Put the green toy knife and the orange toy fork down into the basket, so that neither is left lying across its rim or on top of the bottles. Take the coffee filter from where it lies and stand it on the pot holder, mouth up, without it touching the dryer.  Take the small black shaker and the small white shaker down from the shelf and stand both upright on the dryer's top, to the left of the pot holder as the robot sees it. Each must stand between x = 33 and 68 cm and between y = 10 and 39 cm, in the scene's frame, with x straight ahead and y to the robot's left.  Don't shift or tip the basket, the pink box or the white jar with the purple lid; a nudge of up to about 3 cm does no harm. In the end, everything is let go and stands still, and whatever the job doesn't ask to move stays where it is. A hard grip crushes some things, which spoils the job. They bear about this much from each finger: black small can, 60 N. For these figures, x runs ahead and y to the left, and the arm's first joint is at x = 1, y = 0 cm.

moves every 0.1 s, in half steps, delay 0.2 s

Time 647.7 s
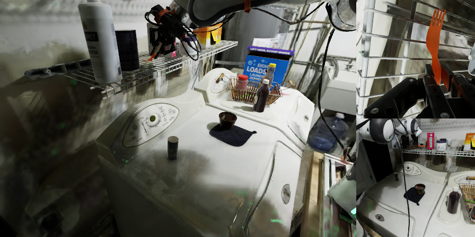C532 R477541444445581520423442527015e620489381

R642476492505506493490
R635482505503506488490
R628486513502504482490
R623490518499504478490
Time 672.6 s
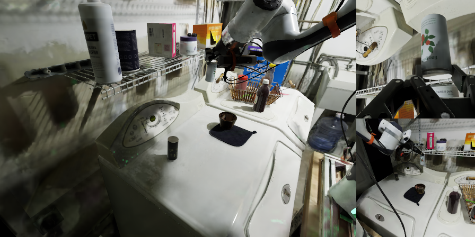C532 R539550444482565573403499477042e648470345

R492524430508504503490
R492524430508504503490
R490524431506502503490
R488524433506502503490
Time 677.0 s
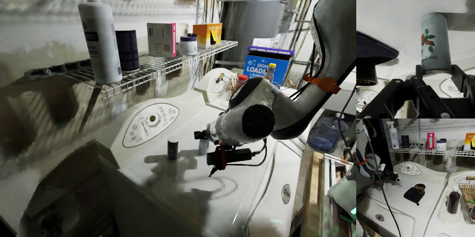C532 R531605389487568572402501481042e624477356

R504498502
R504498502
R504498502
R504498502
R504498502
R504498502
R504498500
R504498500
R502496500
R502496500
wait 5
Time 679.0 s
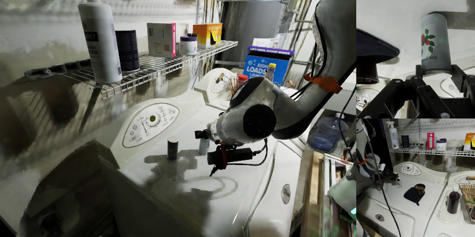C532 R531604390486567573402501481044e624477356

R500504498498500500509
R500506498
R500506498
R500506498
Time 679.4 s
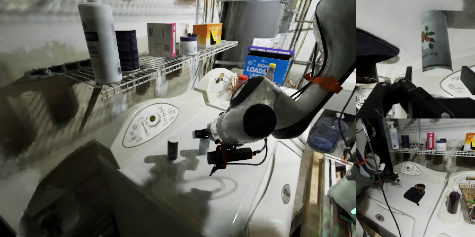C532 R531604390486567573402501481066e624477356

R500506498
R500504498
R500504498
hold
R501490490
R504476481
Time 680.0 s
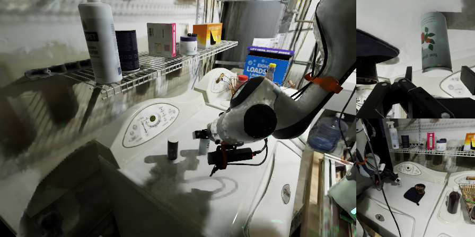C532 R531604389486568572402501480066e624477356

R506456467
R511436456
R516418448
R520408445
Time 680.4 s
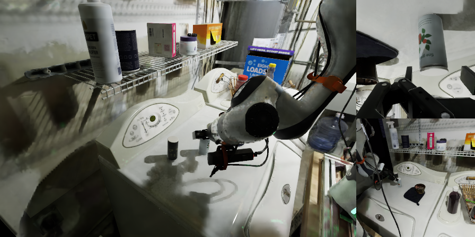C532 R531602385486569571402499481066e627476353

R521408451
R521412457504498496500
R519422472504500496500
R518430484504500496500
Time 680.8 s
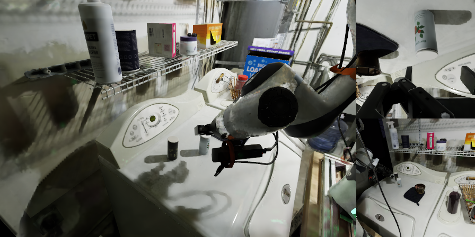C532 R532590378485569571402499481066e634473345

R514450498504500496500
R513466509503500494500
R510480515503500494500
R508488517501500494500
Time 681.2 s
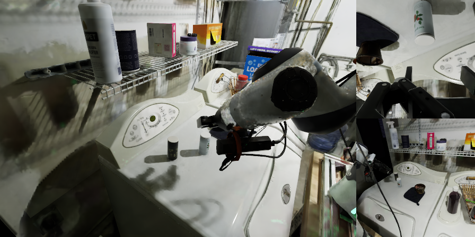C532 R532582376485568572402498481066e640471340

R508490515
R507490511
R505490507
R504492504
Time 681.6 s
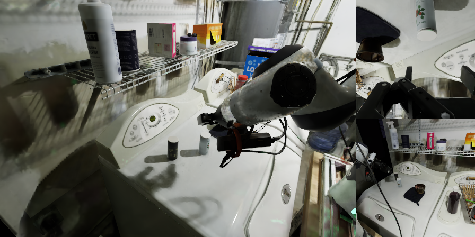C532 R533581378486568572402499481066e641471340

R504492504
R504492504
R504492504
R504492502
R504494500
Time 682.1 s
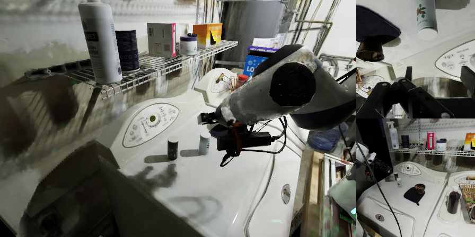C532 R533581379486568572402500481066e641471340

R502496498
hold
hold
hold
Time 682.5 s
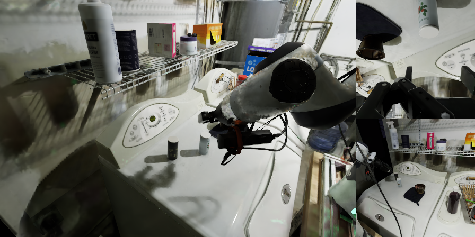C532 R533580379486568572402501480066e642471339

hold
hold
hold
hold
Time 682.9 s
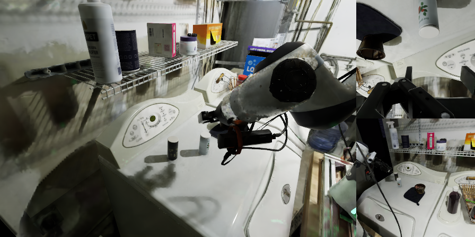C532 R533580379486568572402501480066e642471339

hold
hold
hold
hold
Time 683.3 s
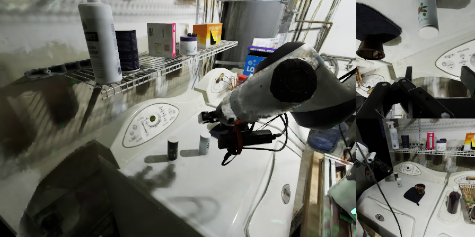C532 R533580378486568572402501480066e642471339

hold
hold
hold
hold
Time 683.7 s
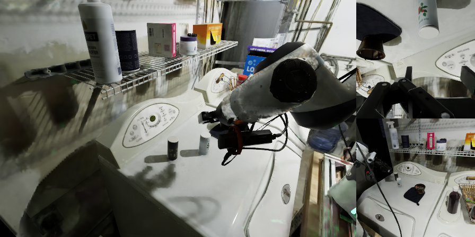C532 R533580378486568572402501480066e642471339

done
